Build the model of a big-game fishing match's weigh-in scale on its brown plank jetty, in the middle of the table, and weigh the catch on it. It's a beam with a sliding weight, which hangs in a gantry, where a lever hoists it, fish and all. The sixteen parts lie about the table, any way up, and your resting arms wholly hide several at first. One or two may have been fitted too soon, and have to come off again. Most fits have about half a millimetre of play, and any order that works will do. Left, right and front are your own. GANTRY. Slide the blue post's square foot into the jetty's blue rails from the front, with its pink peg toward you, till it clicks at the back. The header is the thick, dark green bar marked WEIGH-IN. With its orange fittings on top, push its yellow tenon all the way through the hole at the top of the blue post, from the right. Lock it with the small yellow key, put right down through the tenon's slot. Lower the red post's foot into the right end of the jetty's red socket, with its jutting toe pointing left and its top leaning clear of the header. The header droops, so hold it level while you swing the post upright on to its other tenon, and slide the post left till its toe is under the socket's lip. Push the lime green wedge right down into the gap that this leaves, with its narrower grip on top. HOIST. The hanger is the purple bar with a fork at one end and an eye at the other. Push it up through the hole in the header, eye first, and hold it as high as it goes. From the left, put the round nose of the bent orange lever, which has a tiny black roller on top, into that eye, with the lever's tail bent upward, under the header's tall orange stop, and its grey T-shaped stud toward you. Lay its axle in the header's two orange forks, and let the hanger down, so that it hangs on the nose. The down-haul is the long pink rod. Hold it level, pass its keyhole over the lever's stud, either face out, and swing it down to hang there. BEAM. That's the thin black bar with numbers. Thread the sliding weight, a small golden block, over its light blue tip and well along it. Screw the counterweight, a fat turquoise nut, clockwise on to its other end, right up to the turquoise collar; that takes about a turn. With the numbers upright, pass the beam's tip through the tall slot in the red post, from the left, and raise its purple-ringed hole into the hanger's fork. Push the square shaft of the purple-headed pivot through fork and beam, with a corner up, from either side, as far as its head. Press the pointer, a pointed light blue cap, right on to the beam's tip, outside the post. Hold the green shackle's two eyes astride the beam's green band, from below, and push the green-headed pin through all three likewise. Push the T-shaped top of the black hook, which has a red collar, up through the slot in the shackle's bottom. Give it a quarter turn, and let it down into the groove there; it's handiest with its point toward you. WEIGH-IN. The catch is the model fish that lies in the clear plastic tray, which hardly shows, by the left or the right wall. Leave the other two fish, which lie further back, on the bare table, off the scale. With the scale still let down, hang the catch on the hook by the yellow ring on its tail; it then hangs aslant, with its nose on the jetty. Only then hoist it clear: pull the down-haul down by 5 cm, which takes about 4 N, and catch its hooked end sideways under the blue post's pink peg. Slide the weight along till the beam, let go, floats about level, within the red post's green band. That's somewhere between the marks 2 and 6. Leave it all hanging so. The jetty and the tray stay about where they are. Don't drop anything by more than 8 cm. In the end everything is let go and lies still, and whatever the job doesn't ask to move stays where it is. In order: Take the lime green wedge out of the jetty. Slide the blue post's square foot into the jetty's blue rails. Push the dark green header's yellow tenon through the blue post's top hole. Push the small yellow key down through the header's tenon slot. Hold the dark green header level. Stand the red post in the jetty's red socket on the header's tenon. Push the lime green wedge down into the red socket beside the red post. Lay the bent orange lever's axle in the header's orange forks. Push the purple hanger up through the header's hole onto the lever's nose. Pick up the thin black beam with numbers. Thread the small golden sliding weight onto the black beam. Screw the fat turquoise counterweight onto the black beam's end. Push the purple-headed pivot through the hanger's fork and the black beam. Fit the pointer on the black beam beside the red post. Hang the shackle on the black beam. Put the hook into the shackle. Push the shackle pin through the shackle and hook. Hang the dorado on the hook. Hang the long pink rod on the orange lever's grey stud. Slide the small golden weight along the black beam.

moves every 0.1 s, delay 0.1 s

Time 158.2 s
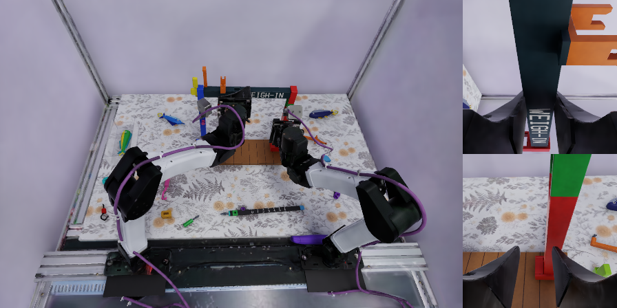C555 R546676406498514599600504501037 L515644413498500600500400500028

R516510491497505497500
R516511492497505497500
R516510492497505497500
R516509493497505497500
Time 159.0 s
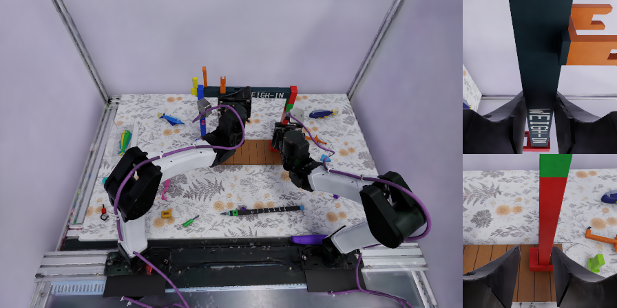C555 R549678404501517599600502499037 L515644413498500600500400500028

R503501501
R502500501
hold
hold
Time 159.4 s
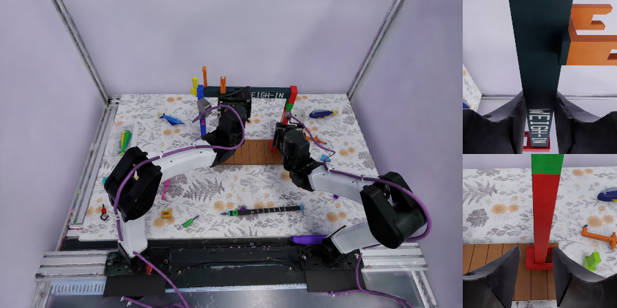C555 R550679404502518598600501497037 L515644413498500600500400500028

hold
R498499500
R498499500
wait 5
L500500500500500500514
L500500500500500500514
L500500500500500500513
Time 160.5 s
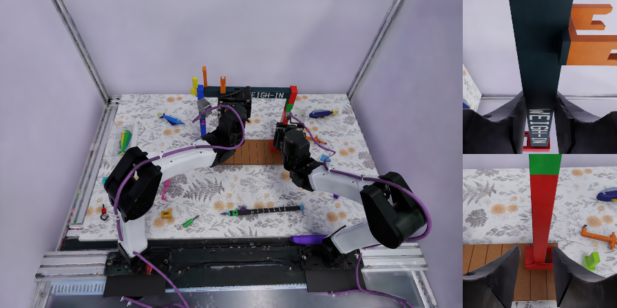C555 R550679404502518598600501497037 L517644412502501600497400501039

L492500504500496503500
L483501509500492504500
L481501510501491504500
L482500509501492504500
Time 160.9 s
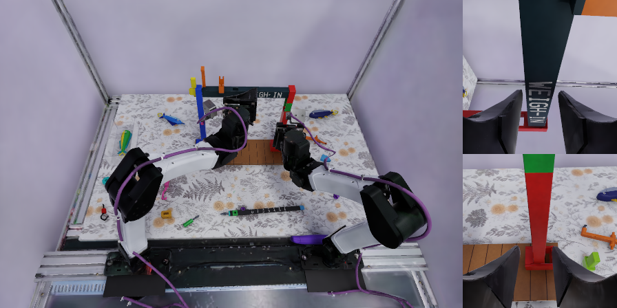C555 R550679404502518598600501497037 L519644411505501600497400501040

L486499507501494503500
L492499503501496502500
L497499501
L499498499
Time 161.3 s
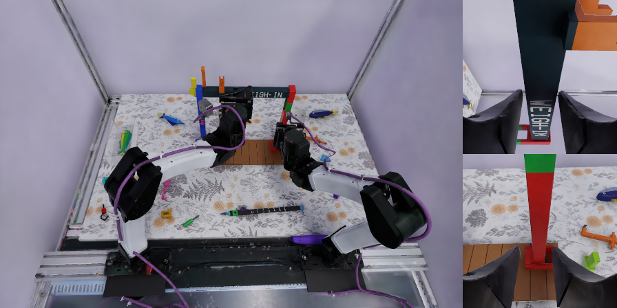C555 R550679404502518598600501497037 L516645413500501600501400501040

L501498499
L502498499
L502499499
L502499499
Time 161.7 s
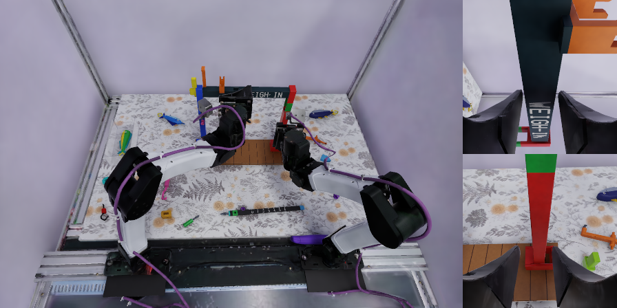C555 R550679404502518598600501497037 L515644413499500600501400500040

L502500499
L502501499
L501501499
L501501499
L501501499
L501501499
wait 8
R511509497497501502512 L499500486
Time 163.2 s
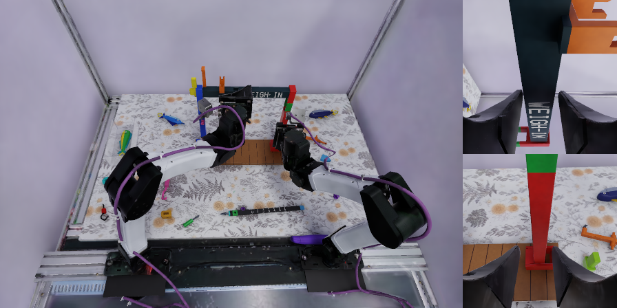C555 R550679404502518598600501498037 L515644413499500600500400500040

R521520493494502504512 L499501472
R523522492493502505509 L497499471
R527535487489503507500 L498494474
R526543484485503509500 L496494483
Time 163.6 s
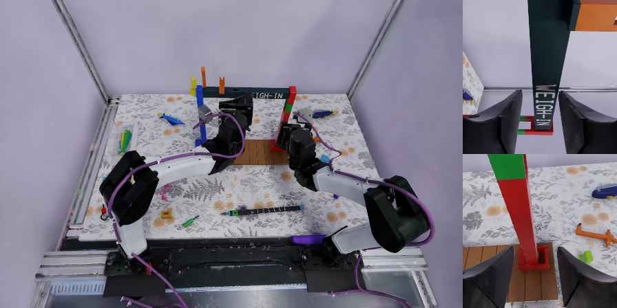C555 R556680404504519598600506494048 L517646404502501600500400501041

R523543484485503509500 L493494490
R519539488482504512500 L492493494501497499500
R514535493481505515500 L493490496501497498500
R511530500479506519500 L494490498
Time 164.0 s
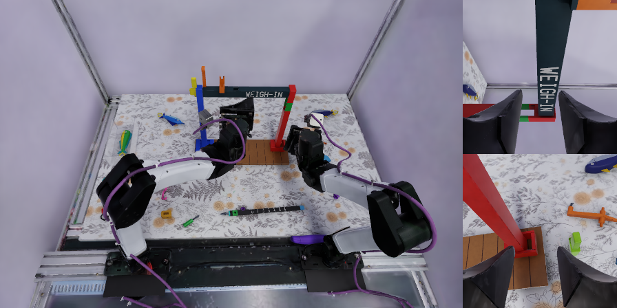C555 R563688401506533594598515488048 L516647403501501600501400501041

R509521507479507521500 L495491499
R504518512479507522500 L495491499
R502522510477507522500 L496491499
R502523506476508522500 L496491499
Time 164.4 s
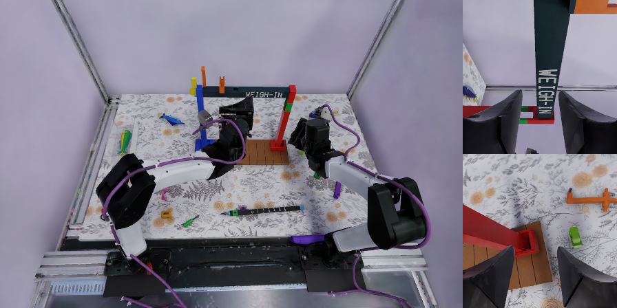C555 R567688407505547588592532477048 L516646403500501600500400501041

R503521503476509522500 L497493499
R504517500477511522500 L499496499
R505515498477512521500
R505515495477513521500
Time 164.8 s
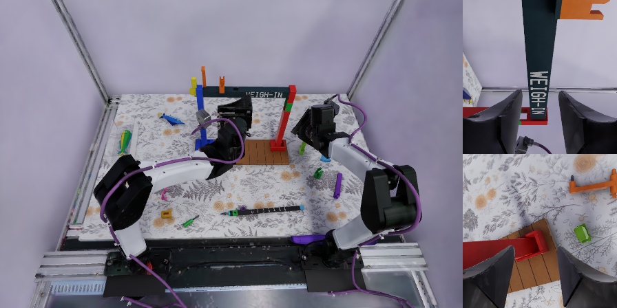C555 R569688411502562578581545462048 L515644402499500600499400500041

R506514494477513521500
R507513492477514521500
R507512491477515521500
R507510489477515521500
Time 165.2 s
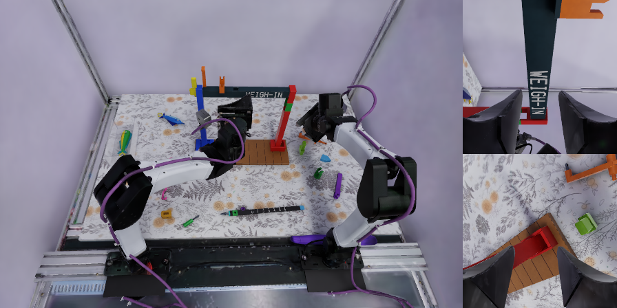C555 R572687413499574568565552445048 L515644402499500600499400500041

R506509488478516521500
R507508486478516521500
R506507486478517521500
R506506486477517520500
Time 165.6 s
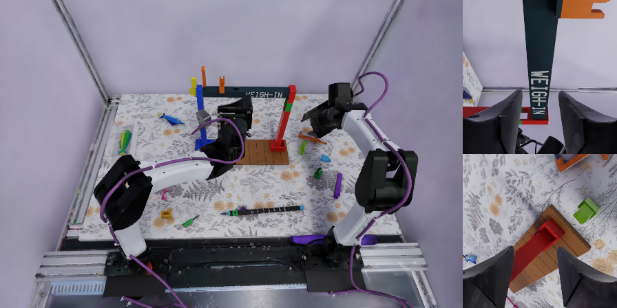C555 R576684413494582557545553428048 L515644402499500600500400500041

R506504486477517520500
R506505484477517520500
R506506482476518520500
R505510483474517519500
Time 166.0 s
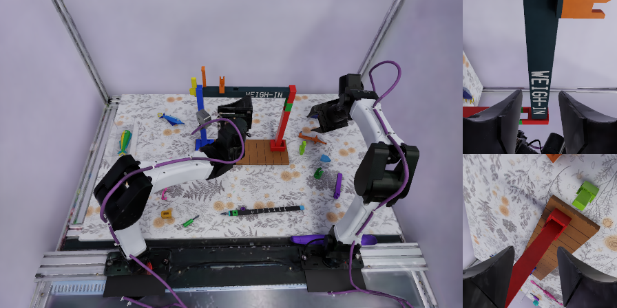C555 R579680413488588546523548415048 L515644402499500600500400500041

R504514485473516518500
R503525487470513516500
R503534486467511514500
R501541485467507512500
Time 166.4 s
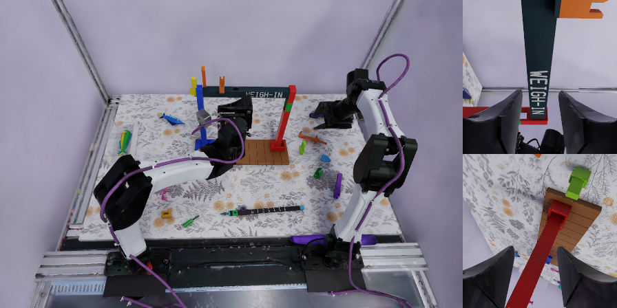C555 R582682414482593531505533406048 L515644402499500600499400500041

R499542483469504510500
R498537480472502508500
R497527481477501506500
R496522482483501505500
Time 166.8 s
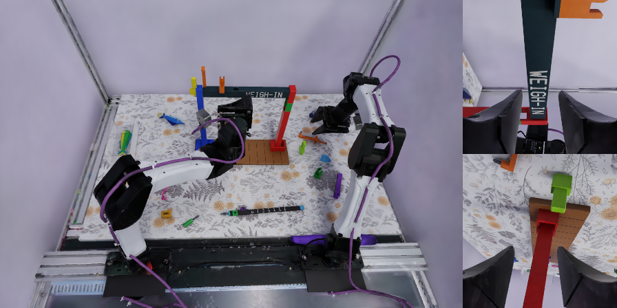C555 R583692415477597512501513401048 L515644402499500600499400500041

R495520483487501504500
R495520484489501503500
R494522484489501503500
R494524485489501503500
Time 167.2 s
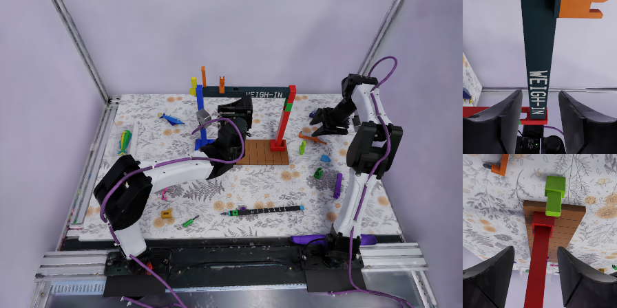C555 R583694413476597509501509400048 L515644402499500600499400500041

R495525487490501503500
R495525488491501503500
R495523488491500503500
R496520488491500503500
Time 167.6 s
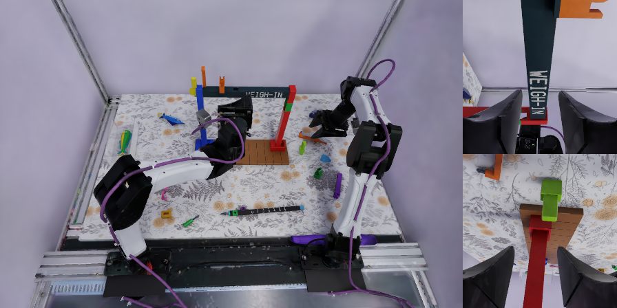C555 R583696413476597508500508400048 L515644402499500600499400500041

R496517489491500502500
R496517488491500502500
R496517488491500502500
R496517489491500502500
R496515489492500502500
